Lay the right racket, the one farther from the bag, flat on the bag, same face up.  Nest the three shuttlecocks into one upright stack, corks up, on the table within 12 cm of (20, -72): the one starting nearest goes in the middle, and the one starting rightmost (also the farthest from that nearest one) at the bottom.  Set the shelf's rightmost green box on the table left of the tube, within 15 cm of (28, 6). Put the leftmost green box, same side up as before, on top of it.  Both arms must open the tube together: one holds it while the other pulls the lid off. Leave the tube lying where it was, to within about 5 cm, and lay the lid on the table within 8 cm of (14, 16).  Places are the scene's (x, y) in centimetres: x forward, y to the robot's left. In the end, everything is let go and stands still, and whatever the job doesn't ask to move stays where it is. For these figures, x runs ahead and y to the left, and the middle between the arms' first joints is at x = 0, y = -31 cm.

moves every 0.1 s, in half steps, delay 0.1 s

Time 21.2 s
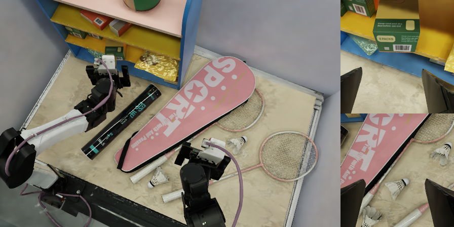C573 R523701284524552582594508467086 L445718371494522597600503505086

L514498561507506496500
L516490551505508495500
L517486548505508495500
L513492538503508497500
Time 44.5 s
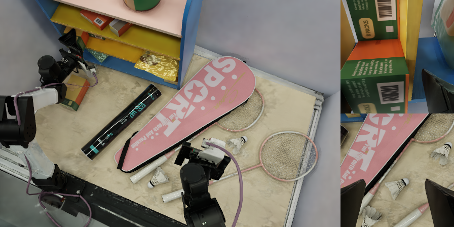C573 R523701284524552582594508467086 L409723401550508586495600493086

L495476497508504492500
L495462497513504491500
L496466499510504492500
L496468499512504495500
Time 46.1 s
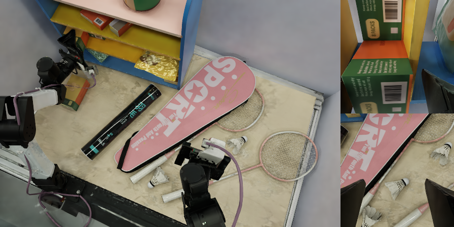C573 R523701284524552582594508467086 L410721400552504585500600495086

L497482503506498501500
L497486503
L497486503
L497486503
L497488503
L497488503
L497490503
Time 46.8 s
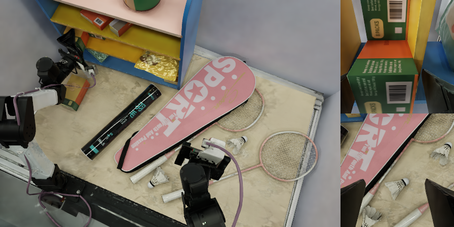C573 R523701284524552582594508467086 L409720400552503585500600496086

L497492503
L497492503
L499494504
L500496502
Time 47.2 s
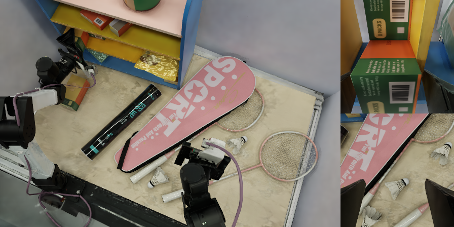C573 R523701284524552582594508467086 L409719400552503585500600497086

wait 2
L496500493
L492502482
L490502473498500501500
L486504464
L485502459
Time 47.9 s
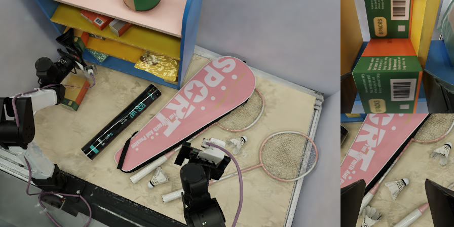C573 R523701284524552582594508467086 L408719399551504586500600496086

L488502458
L490502458498502500500
L492504457
L498516458494504499500
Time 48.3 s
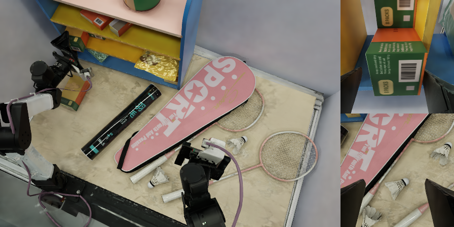C573 R523701284524552582594508467086 L405715394549502587499600498086

L501526461492506498500
L502524466494506499500
L502520467494506499500
L504522466494506499500
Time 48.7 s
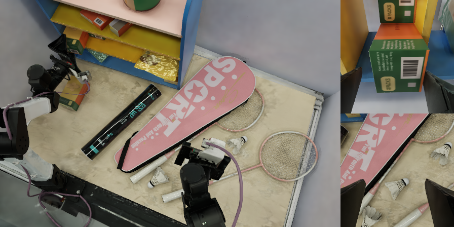C573 R523701284524552582594508467086 L403716391549504587499600496086

L504520466494506499500
L506520468494508499500
L508520475494508499500
L509520482494506499500
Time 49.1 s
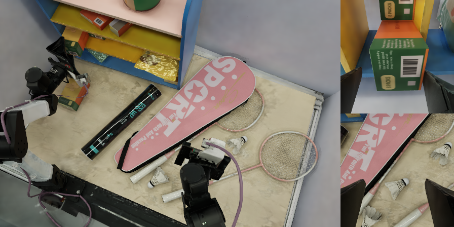C573 R523701284524552582594508467086 L402715389549503587500600496086

L510524484494506499500
L510526484494506499500
L510526484494506499500
L510522486494506499500
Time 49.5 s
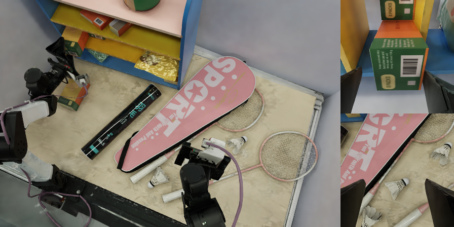C573 R523701284524552582594508467086 L403717388550504586500600495086

L508512492
L505508495
L502508499
L500508500
